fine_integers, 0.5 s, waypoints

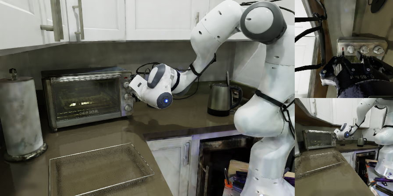R 649 -153 217, 80 -60 -2, -2 1 -100, 50. Camera 86 787 457, 43 -86 -27, -90 -44 0
64938,-15303,21749,-8495,16816,-16565,4971

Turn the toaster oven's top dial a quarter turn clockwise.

67610,-17289,20703,-8659,16913,-16313,4990
